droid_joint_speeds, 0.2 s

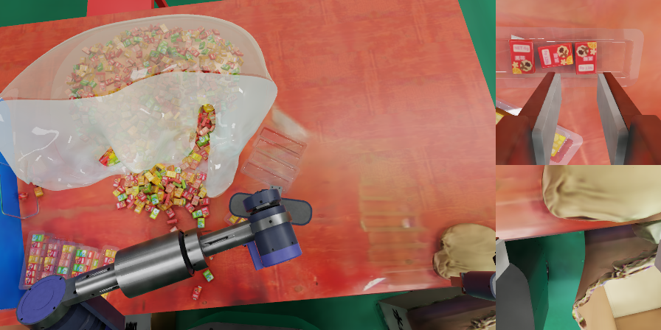R joints 117 -69 -68 -106 14 138 -4, 415 -468 107, 2 0 -100, 2 -100 0, 90. L joints 21 102 -21 -44 -56 84 -63, 540 -46 51, 9 -8 -99, -9 -99 7, 21. Camera 416 -41 853, 29 8 -95, 6 -100 -7

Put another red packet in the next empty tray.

[0.00, 0.00, 0.00, 0.00, 0.00, 0.00, 0.00, 0.00, 0.22, -0.50, -0.04, -1.12, 0.01, 0.40, -0.34, 0.76]
